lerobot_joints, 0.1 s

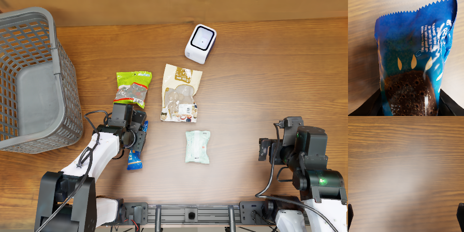R joints -4 41 35 -52 -3 -3, 206 -259 143, 56 1 -83, 1 -100 0, 99. L joints -8 85 36 -29 6 7, 250 194 18, 20 -14 -97, -28 -96 8, 45. Camera 33 34 904, 33 3 -95, -1 -100 -3
{"right_j1.pos": -4.1, "right_j2.pos": 41.1, "right_j3.pos": 35.3, "right_j4.pos": -52.2, "right_j5.pos": -3.4, "right_j6.pos": -2.5, "right_grip.pos": 97, "left_j1.pos": -7.8, "left_j2.pos": 85.0, "left_j3.pos": 36.4, "left_j4.pos": -29.4, "left_j5.pos": 5.6, "left_j6.pos": 7.3, "left_grip.pos": 44}

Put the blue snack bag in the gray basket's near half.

{"right_j1.pos": -4.1, "right_j2.pos": 41.1, "right_j3.pos": 35.3, "right_j4.pos": -52.2, "right_j5.pos": -3.4, "right_j6.pos": -2.5, "right_grip.pos": 97, "left_j1.pos": -8.0, "left_j2.pos": 84.2, "left_j3.pos": 38.7, "left_j4.pos": -31.9, "left_j5.pos": 5.5, "left_j6.pos": 7.1, "left_grip.pos": 40}
